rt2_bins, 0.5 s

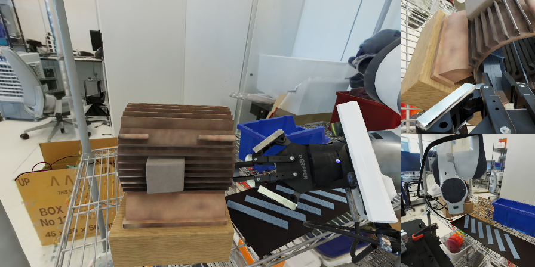R 530 262 158, 49 80 -35, 70 -11 71, 21. Camera 267 423 365, 87 -27 -42, -26 -96 7

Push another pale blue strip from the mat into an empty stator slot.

0 128 128 128 128 128 128 255
